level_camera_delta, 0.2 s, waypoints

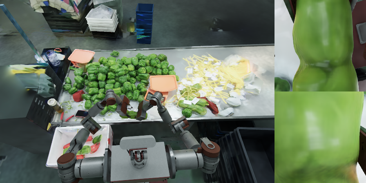R -43 1183 565, -47 88 8, 16 0 99, 56. L -92 1145 575, 44 90 -7, -16 0 -99, 83. Camera 1368, -2 82 57, 100 3 0

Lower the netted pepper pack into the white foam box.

R499486500500499500459 L500500500500500500499
